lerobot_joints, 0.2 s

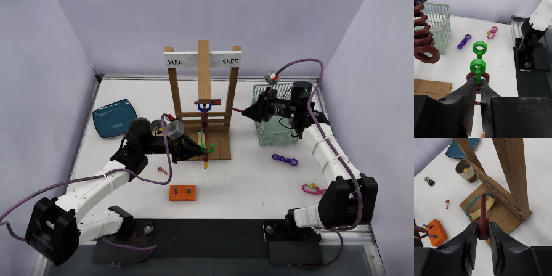R joints 6 81 67 -14 -51 -1, 356 -133 267, 47 83 -30, 76 -55 -35, 14. L joints -30 64 38 20 56 -2, 202 28 259, 7 -100 -5, -99 -7 12, 5. Camera -165 14 956, 51 -1 -86, 0 -100 1
{"right_j1.pos": 5.8, "right_j2.pos": 80.5, "right_j3.pos": 66.7, "right_j4.pos": -14.5, "right_j5.pos": -51.1, "right_j6.pos": -0.8, "right_grip.pos": 18, "left_j1.pos": -29.9, "left_j2.pos": 63.8, "left_j3.pos": 38.4, "left_j4.pos": 19.5, "left_j5.pos": 56.3, "left_j6.pos": -2.1, "left_grip.pos": 7}

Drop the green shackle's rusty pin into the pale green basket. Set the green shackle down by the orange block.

{"right_j1.pos": 5.6, "right_j2.pos": 87.9, "right_j3.pos": 78.5, "right_j4.pos": -32.1, "right_j5.pos": -26.2, "right_j6.pos": 0.3, "right_grip.pos": 0, "left_j1.pos": -36.8, "left_j2.pos": 62.8, "left_j3.pos": 50.4, "left_j4.pos": -8.5, "left_j5.pos": 43.2, "left_j6.pos": 3.8, "left_grip.pos": 0}
